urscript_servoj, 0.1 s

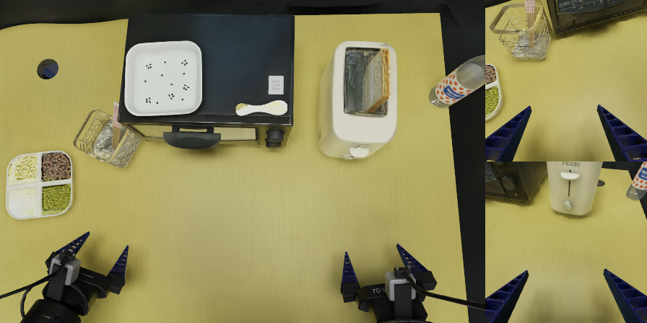R joints 47 -22 13 -143 -6 31 -88, 247 -229 106, 81 11 -58, 16 -99 4, 103. L joints 46 56 0 -128 28 11 81, 261 331 102, 77 -22 -60, -32 -94 -7, 89. Camera 302 3 844, 18 5 -98, 1 -100 -5
servoj([0.8192, -0.3827, 0.2190, -2.4876, -0.1083, 0.5349, -1.5295]) # right
rq_move(0) # right
servoj([0.8105, 0.9726, 0.0078, -2.2420, 0.4967, 0.1895, 1.4154]) # left
rq_move(36) # left

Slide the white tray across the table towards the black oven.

servoj([0.7588, 1.0755, 0.0161, -2.1846, 0.5154, 0.2182, 1.4163]) # left
rq_move(66) # left
